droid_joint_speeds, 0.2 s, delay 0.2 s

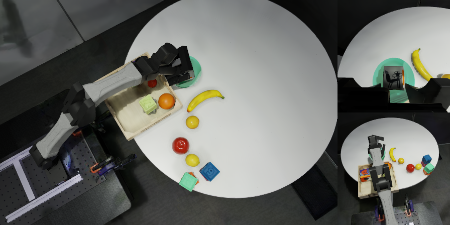R joints 7 147 129 -27 9 22, 633 70 109, 71 -7 -70, -26 -95 -17, 74. Camera 394 -290 1123, 11 21 -97, 87 -49 -1

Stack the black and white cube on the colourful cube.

[0.00, 0.03, -0.05, 0.07, 0.00, 0.00, 0.00]
